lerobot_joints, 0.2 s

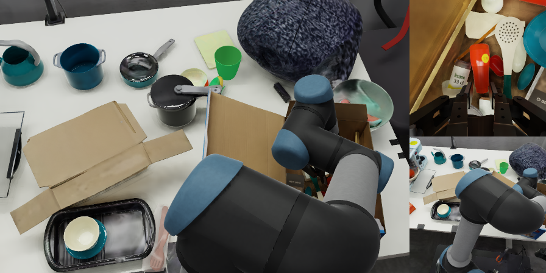R joints -216 -65 104 -128 -111 -220, 497 -304 48, -23 -28 -93, -12 96 -26, 25. Camera 3 67 1052, 54 -7 -84, -12 -99 0
{"j1.pos": -215.8, "j2.pos": -64.8, "j3.pos": 103.8, "j4.pos": -128.0, "j5.pos": -111.5, "j6.pos": -220.5, "grip.pos": 29}

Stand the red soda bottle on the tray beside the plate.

{"j1.pos": -216.0, "j2.pos": -64.6, "j3.pos": 104.3, "j4.pos": -128.6, "j5.pos": -111.5, "j6.pos": -220.6, "grip.pos": 29}
